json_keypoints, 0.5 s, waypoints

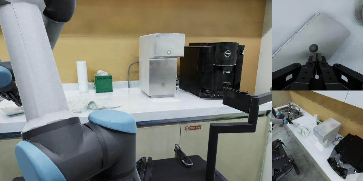R 554 375 59, 51 -20 -83, -33 -94 2, 1. Camera -484 56 326, 95 -23 -22, -23 -97 0
{"arm": {"points": [492.3, 398.7, 159.3, 557.6, 385.0, 59.0, 550.5, 364.9, 59.4]}}

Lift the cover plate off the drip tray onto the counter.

{"arm": {"points": [493.5, 389.8, 165.3, 555.9, 386.3, 62.4, 551.6, 366.5, 62.5]}}
